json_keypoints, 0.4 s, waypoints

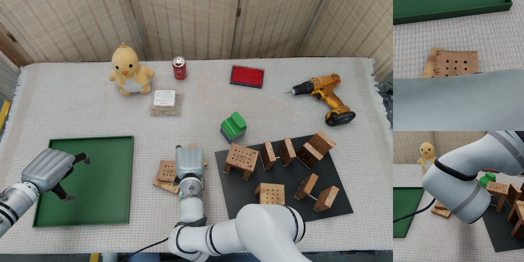R 444 43 76, 9 58 -81, 99 -15 1, 85, tips -23 76 141, -27 148 150, -37 81 95, -41 87 70, -53 92 57. L 384 297 201, -9 -33 -94, 96 -27 1, 84, tips 0 75 139, 12 149 148, 23 82 97, 37 84 82, 59 86 88. Camera 197 -27 902, 41 1 -91, -3 -100 -2
{"right": {"points": [432.7, -26.8, 172.3, 391.9, 51.1, 75.2, 496.0, 35.6, 76.1], "thumb": [-22.8, 75.9, 141.1], "index": [-27.5, 148.3, 149.8], "middle": [-36.6, 81.0, 94.6], "ring": [-41.2, 86.9, 70.3], "little": [-53.4, 91.5, 57.4]}, "left": {"points": [394.2, 337.2, 314.0, 434.2, 283.5, 201.6, 333.8, 311.5, 200.8], "thumb": [0.4, 75.2, 138.9], "index": [12.1, 149.3, 148.1], "middle": [22.7, 81.8, 96.9], "ring": [37.0, 83.9, 82.0], "little": [59.2, 85.5, 87.6]}}

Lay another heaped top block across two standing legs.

{"right": {"points": [430.8, -24.8, 166.8, 387.5, 53.3, 69.6, 496.6, 36.8, 70.4], "thumb": [-22.7, 76.2, 141.0], "index": [-27.7, 147.4, 149.9]}, "left": {"points": [392.4, 340.2, 313.8, 435.1, 286.6, 201.1, 329.2, 314.9, 200.8], "thumb": [0.3, 75.5, 138.7], "index": [12.1, 148.9, 148.2]}}
